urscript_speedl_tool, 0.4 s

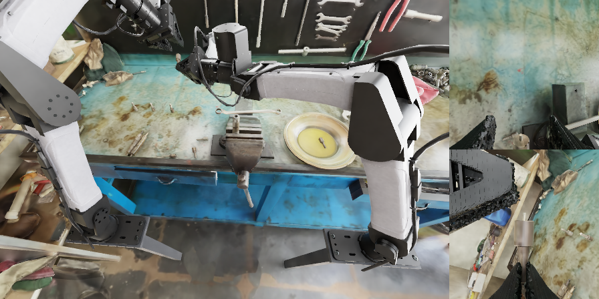R -136 306 498, -86 18 48, 38 85 36, 6. L -150 268 550, 36 82 44, 93 -34 -13, 41. Camera 563, -2 83 56, 100 3 0

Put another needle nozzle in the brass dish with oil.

speedl(in_tool([0.126, 0.076, -0.211, -0.92, 0.02, -0.38]), a=5) # right
rq_move(255) # right
speedl(in_tool([-0.143, -0.081, 0.057, 0.18, -0.23, -0.16]), a=5) # left
rq_move(142) # left
